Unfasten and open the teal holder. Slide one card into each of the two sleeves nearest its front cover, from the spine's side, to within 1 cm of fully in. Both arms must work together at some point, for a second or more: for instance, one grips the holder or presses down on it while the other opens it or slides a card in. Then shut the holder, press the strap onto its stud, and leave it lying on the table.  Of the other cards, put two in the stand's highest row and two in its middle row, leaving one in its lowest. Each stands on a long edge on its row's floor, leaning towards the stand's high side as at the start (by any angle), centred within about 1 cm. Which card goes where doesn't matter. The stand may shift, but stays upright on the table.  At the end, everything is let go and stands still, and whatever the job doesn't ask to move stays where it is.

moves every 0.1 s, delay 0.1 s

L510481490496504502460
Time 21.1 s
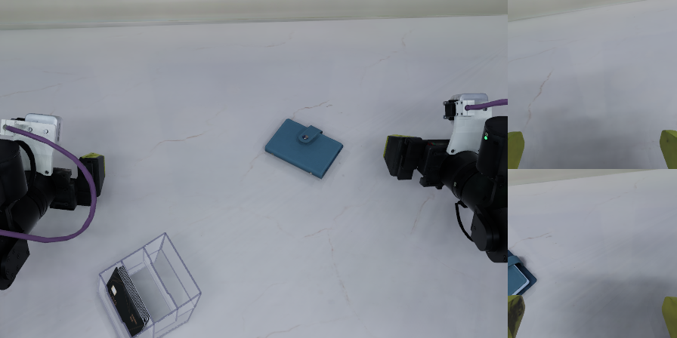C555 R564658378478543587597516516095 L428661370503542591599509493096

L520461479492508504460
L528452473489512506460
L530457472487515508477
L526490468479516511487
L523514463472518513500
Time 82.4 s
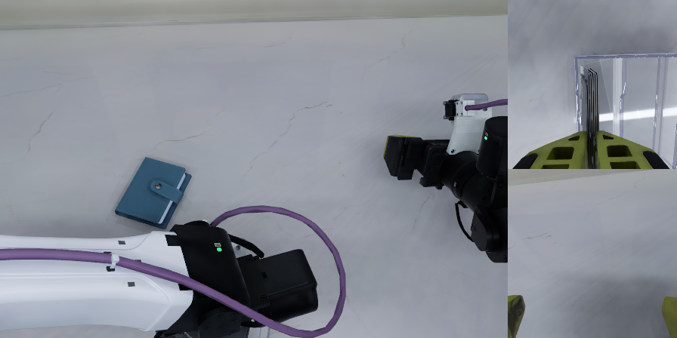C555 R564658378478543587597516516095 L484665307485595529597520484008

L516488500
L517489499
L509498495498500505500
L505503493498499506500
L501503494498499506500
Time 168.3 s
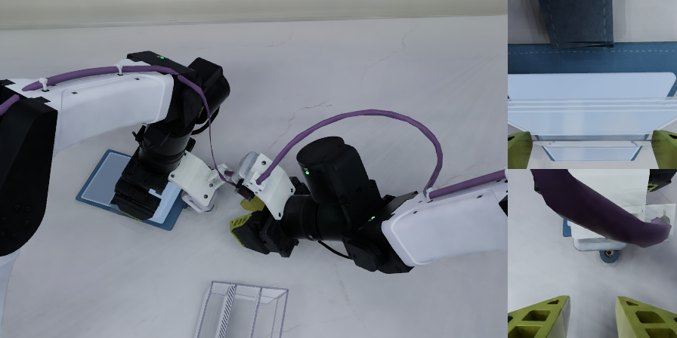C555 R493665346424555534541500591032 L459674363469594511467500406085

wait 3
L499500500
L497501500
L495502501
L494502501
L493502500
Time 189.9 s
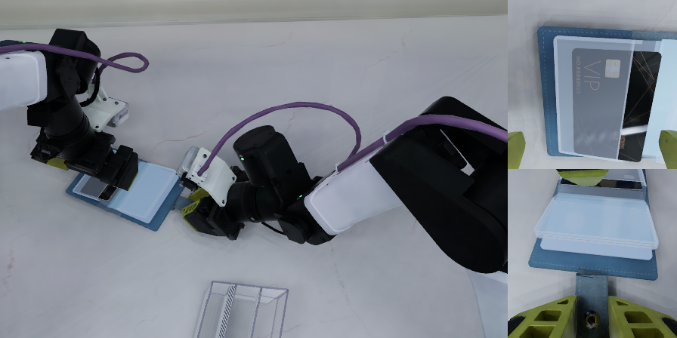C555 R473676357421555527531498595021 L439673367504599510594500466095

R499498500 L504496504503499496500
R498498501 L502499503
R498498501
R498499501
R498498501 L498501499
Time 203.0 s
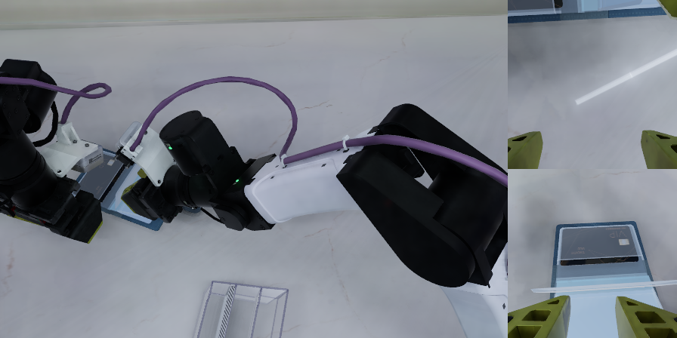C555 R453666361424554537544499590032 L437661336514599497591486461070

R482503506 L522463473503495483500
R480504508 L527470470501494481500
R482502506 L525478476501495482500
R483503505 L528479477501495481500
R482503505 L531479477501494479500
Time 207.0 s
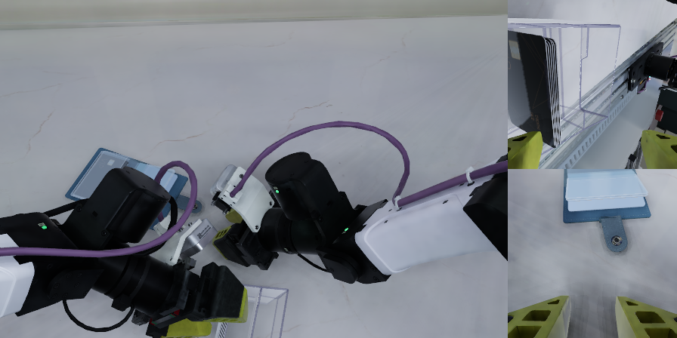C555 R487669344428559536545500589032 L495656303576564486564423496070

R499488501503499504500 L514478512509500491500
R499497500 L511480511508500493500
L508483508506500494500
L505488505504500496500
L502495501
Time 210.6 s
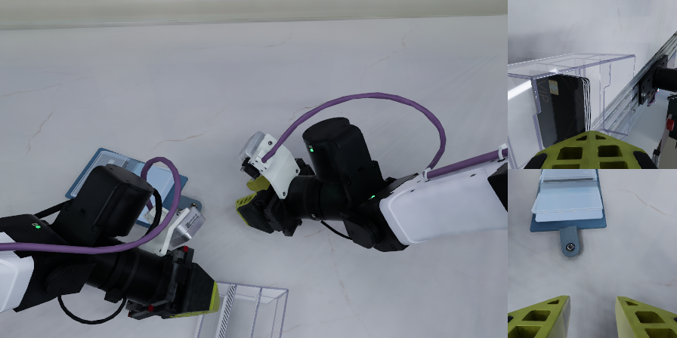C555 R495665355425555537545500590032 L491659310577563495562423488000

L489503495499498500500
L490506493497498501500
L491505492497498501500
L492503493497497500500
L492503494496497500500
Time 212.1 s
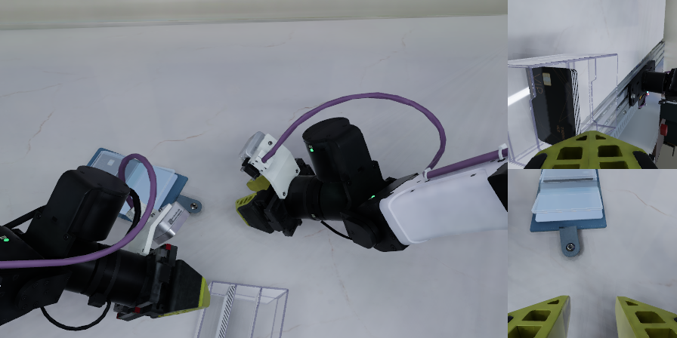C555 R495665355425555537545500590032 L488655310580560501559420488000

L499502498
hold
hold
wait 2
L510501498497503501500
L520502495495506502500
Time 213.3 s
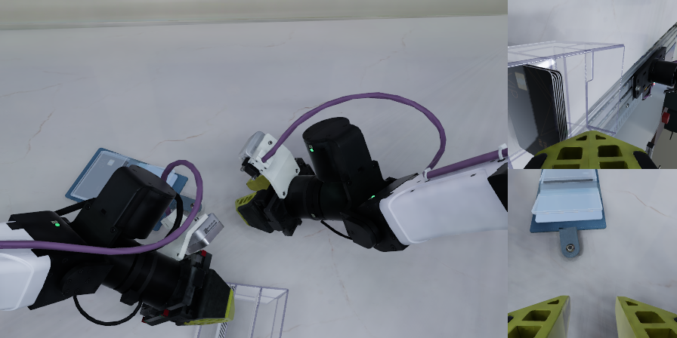C555 R495664355425555537545500590032 L496660307576564487563423491000

L510502502500503501500
L504500502
L500500503
L497503503502501500500
L495506502
L493508502
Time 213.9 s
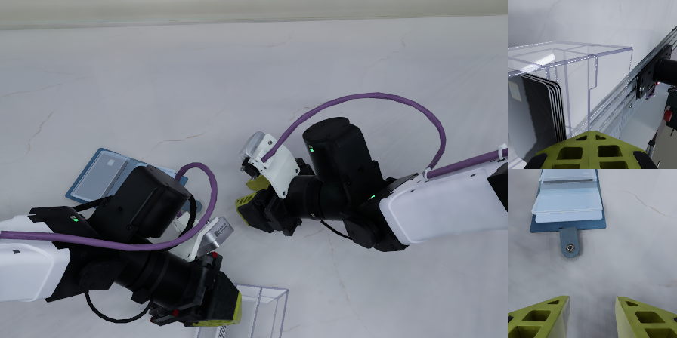C555 R495664355425555537545500590032 L497662307574565485565424492000

L492509502503502501500
L490509502503501501500
L489509502504500502500
L486507503504498502500
L484506504505497502500
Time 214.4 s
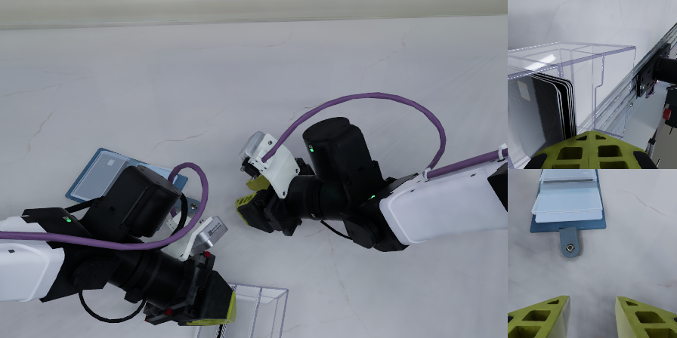C555 R495664355425555537545500590032 L496662307576564485563423490000

L483506504505497502500
L483506504505497502500
L485506504505498502500
L485505504505498502500
L488499503505497500500
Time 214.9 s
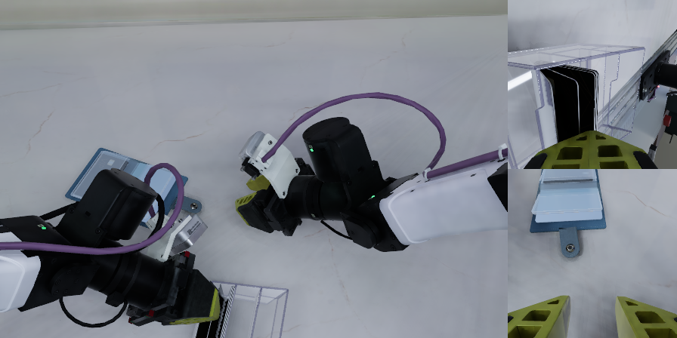C555 R495664355425555537545500590032 L491662308577564491563423491000

L489493503506496499500
L494484502506496497500
L498477503506495495500
L500483503504496496500
L499492502501497499500
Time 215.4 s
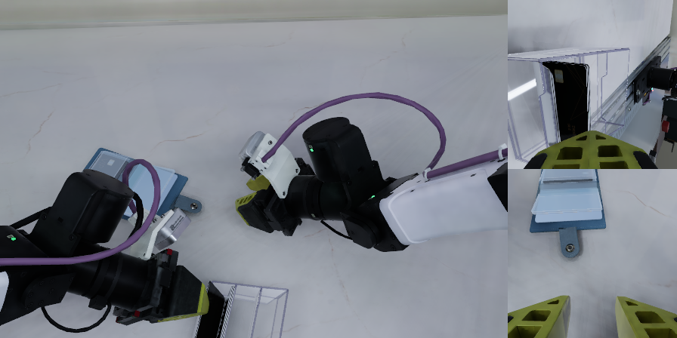C555 R495664355425555537545500590032 L488657309580560498560421489000

L499499502
L499501502
L500500503
L500500503
L500500503
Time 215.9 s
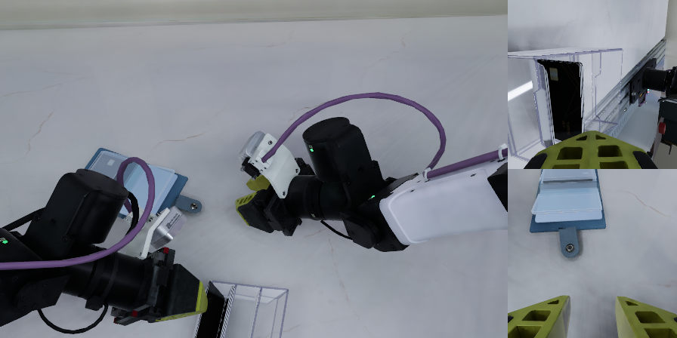C555 R495664355425555537545500590032 L488656309580560499560420490000

L500499502
L501499502
L501499501
L501498501
L501498501
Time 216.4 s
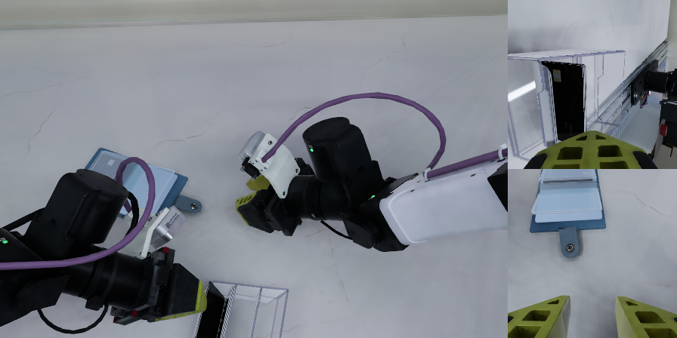C555 R495664355425555537545500590031 L487656309580561500560421490000

L501498501
L499499501504500507522
L498500501506499514522
L496501502509498521516
L495502501511498524500
L490505501511497526500
L487507502511496528500
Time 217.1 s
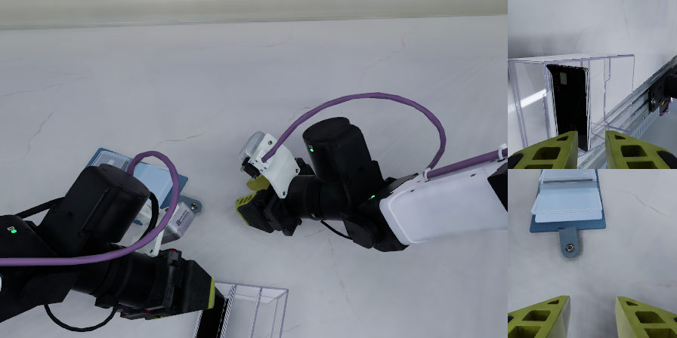C555 R495664355425555537545500590031 L488656309567574506574434486022

L486509503510495529500
L486510503510494530500
L487513503509494520500
L487513503509494511500
L489513504509494503500
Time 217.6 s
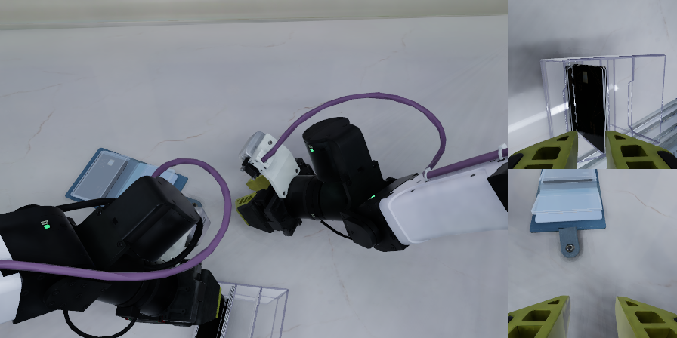C555 R495664355425555537545500590031 L486657309544588516589459481022

L492512501508496500500
L498505502507498498500
L503499504506499497500
L504498504505499497500
L502499502504500498500
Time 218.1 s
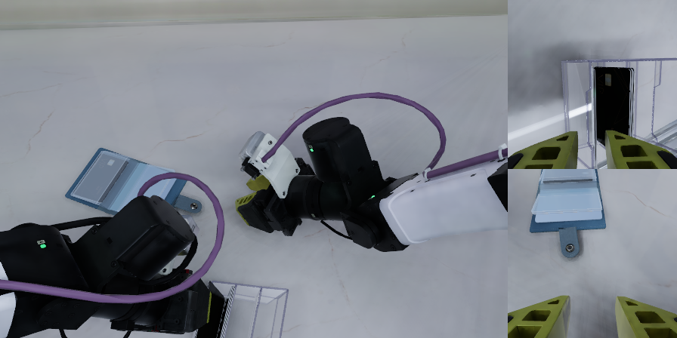C555 R495664355425555537545500590031 L483661310541588522591462483022

L501500501503500498500
L501500500503500499500
hold
hold
hold
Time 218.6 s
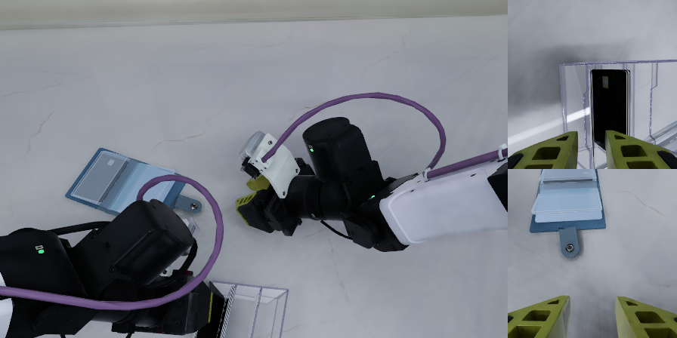C555 R495664355425555537545500590031 L484660310542587525591462482022

hold
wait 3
L501505498498500501500
L502509497497500503500
L502510497497500503500
L503513498496500504500
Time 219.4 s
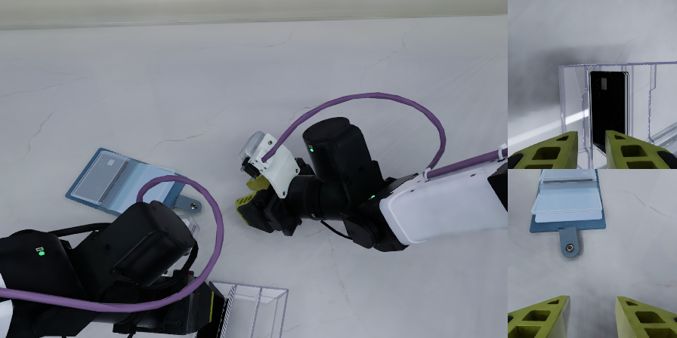C555 R495664355425555537545500590031 L484661310542587525591462482022

L503512499496500504500
L503511500496500504500
L505509500497501504500
L506508500497501503500
L507506501497501503500
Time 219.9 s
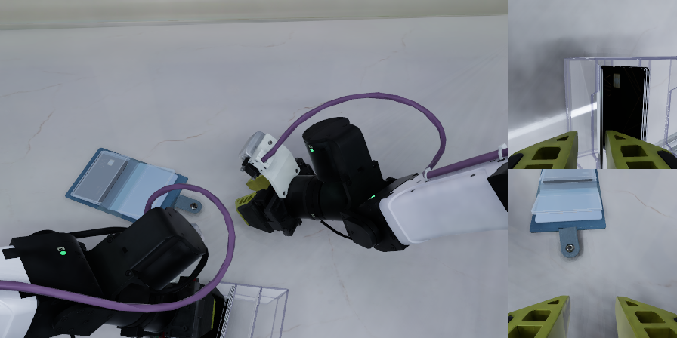C555 R495664355425555537545500590031 L484666309537590521593466483022

L507502502
L508498502
L508496502
L507496502
L506497502
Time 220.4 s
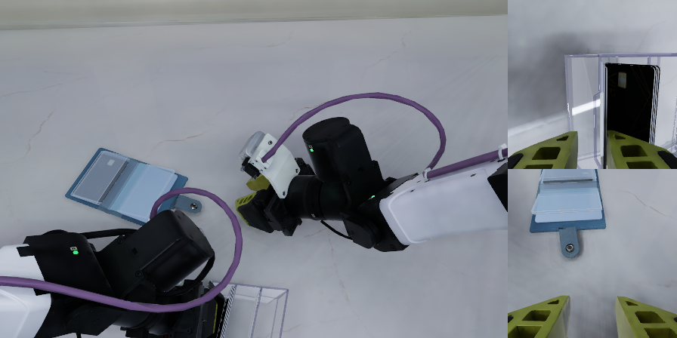C555 R495664355425555537545500590031 L484667308535591520593468484022

L506497502
L505498502
L502499500
hold
L499501498
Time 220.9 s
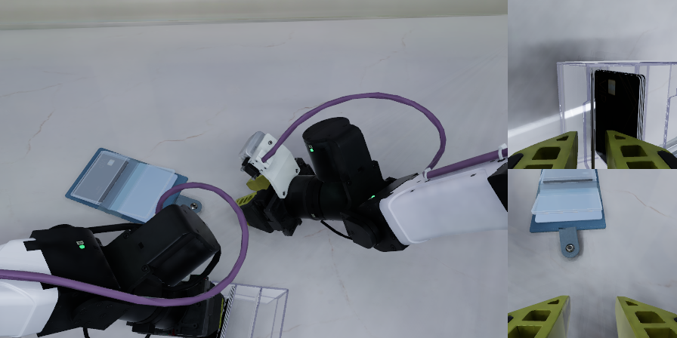C555 R495664355425555537545500590031 L486666310536591520593467483022

L499501498
L499501499
L498501499
L498501499
L499501499
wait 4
L500500499500500500495
L500500500500500500495
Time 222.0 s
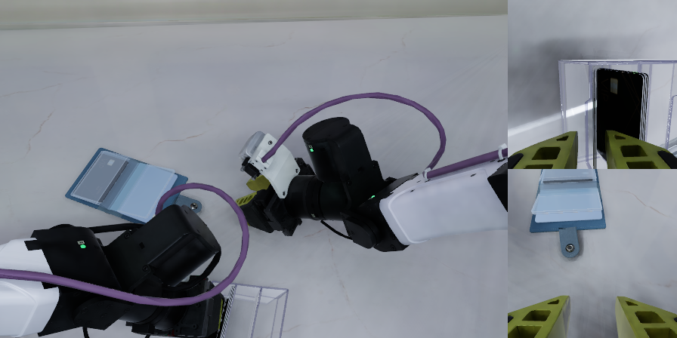C555 R495664355425555537545500590031 L486667309535592520593468484021

L500500500500500500494
L500500500500500500494
L500500500500500500494
L500500500500500500495
L500500500500500500495
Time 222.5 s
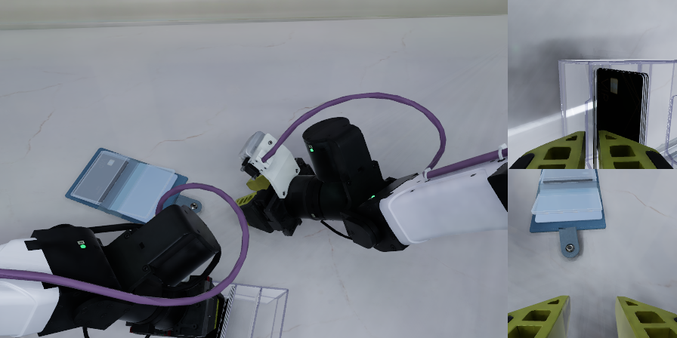C555 R495664355425555537545500590031 L486667309535592520593468484010

L500500500500500500495
L500500500500500500495
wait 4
L499500500500500500507
hold
hold
hold
L499496499
L499490499
L499483499
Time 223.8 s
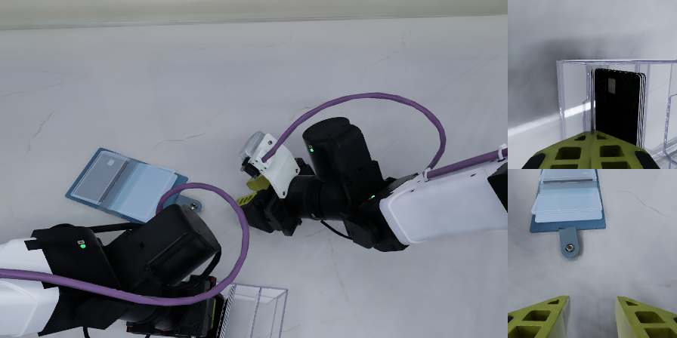C555 R495664355425555537545500590031 L486666309535592519593468484001

L500476500
L501469501
L500465500
L499464499
L497464498
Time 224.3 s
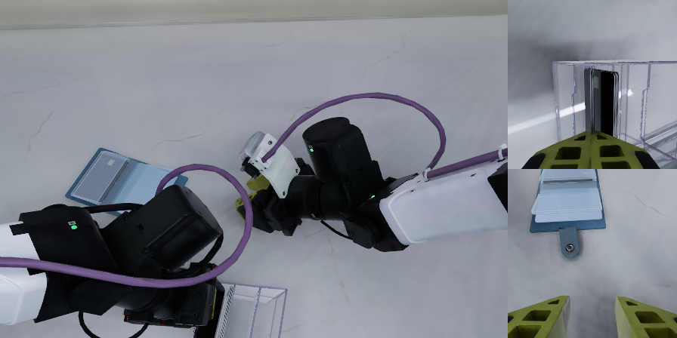C555 R495664355425555537545500590031 L486658310535592519593468484001

L496467498
L495471497
L502479496501500505500
L509484495502500509500
L516488494504500513500
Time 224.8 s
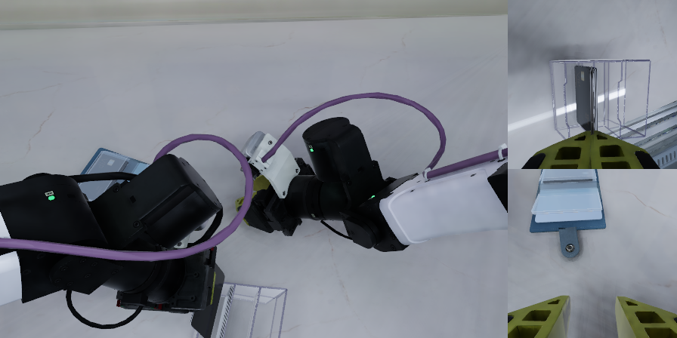C555 R495664355425555537545500590031 L489646309534592519593469482001

L514494497505498516500
L510498499506496518500
L508498501506495518500
L509500501507496517500
L509502501508497516500
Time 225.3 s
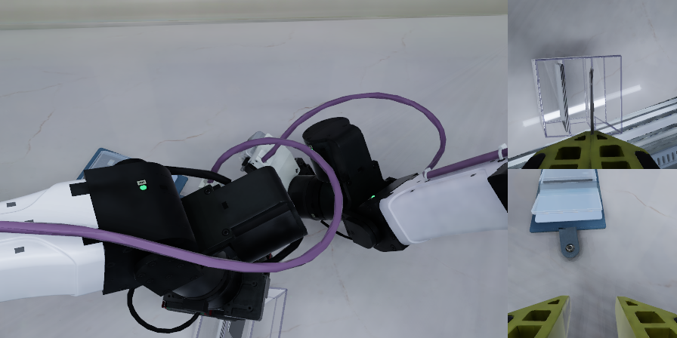C555 R495664355425555537545500590031 L498644307520596521597484479001

L507505500508498514500
L506506501508498512500
L504506502508498510500
L500503504507498507500
L499503504506498506500
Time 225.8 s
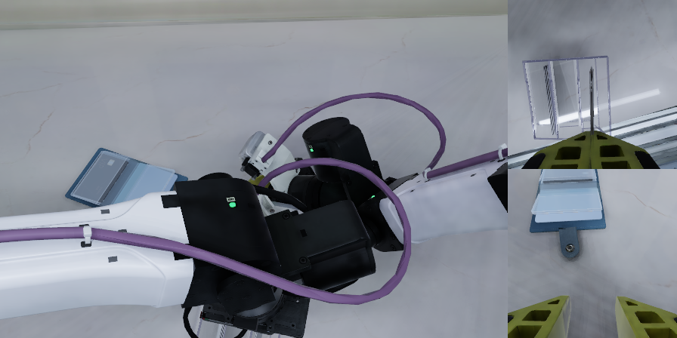C555 R495664355425555537545500590031 L505646305509596526598497478001

L499502504506499506500
L502504503506499506500
L503505502506500506500
L502505502506499506500
L501503503506499506500
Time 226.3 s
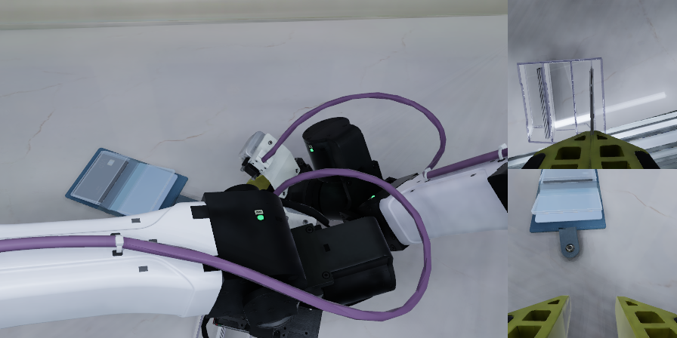C555 R495664355425555537545500590031 L507647305505596528598501478001

L499502504505499505500
L497501504504499504500
L495500504504499504500
L495500504504499504500
L495500504504499504500
L495501504504499504500
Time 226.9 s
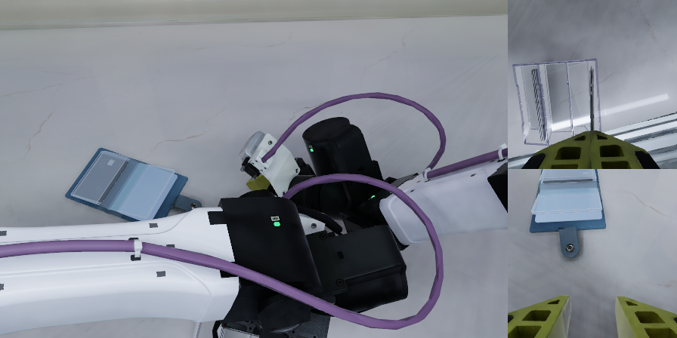C555 R495664355425555537545500590031 L508648305504595530597503478001

L495501503503499503500
L497500502502500502500
L498500502
hold
hold
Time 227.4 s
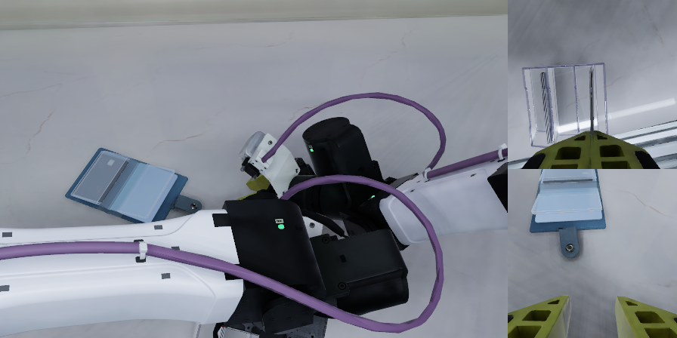C555 R495664355425555537545500590031 L507648306501595533598506479001

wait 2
L500507499499499502500
L500514499499499504500
L500520499498498506500
L499520499498498506500
L500513499499498504500
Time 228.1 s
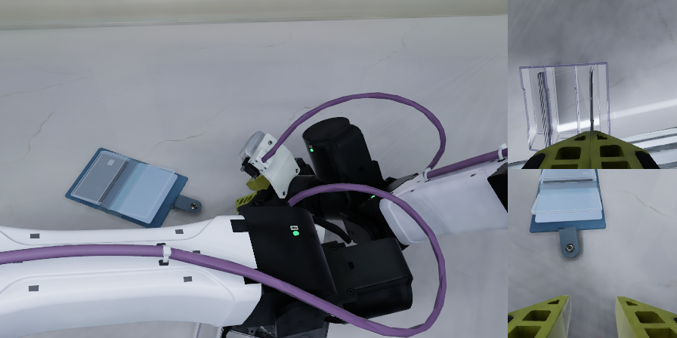C555 R495664355425555537545500590031 L507653306495595531597512479001

L500510499499498503500
L500509499
L500510499499498503500
L499508499
L500508499
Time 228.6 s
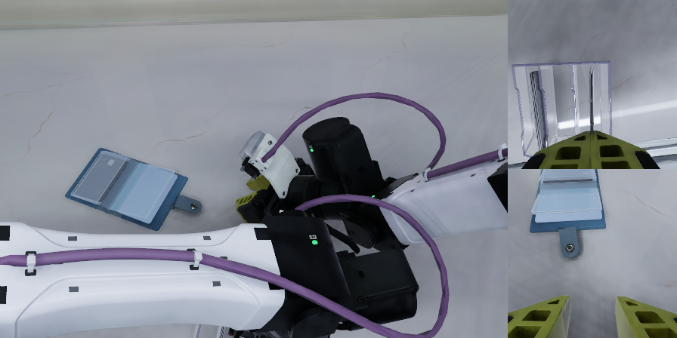C555 R495664355425555537545500590031 L507657306491595530597515481001

L500507499499499502500
L500508499
L500510499499498503500
L500507499
L500504500
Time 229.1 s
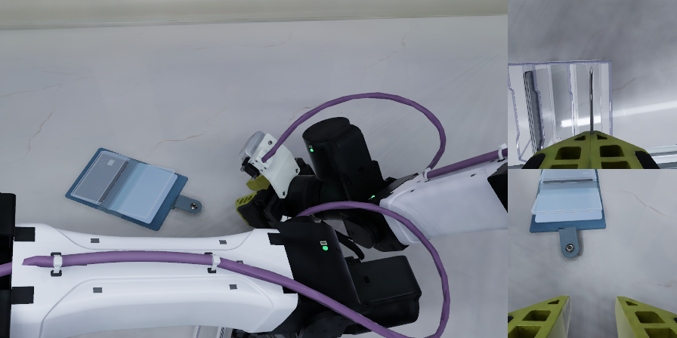C555 R495664355425555537545500590031 L507660306488595530597518481001

hold
hold
hold
L500500499500499500520
L500500499500500500520
L499500499500500500512
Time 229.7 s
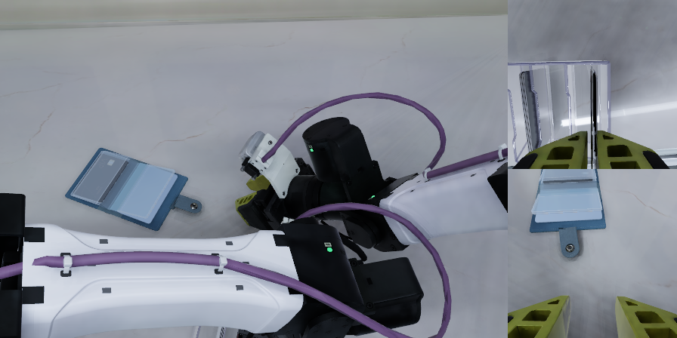C555 R495664355425555537545500590031 L507660306487595530597518482014

hold
hold
hold
L499491499
L499482499
L500473500
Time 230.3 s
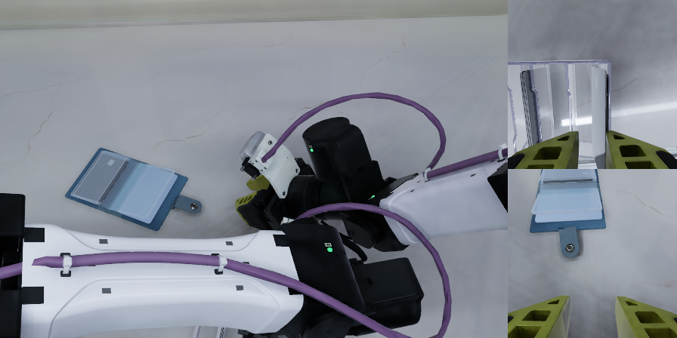C555 R495664355425555537545500590031 L507660305487595530597519482020

L499469500
L490466501497501494500
L481464502494501488500
L482470501491502481500
L488478501489503475500
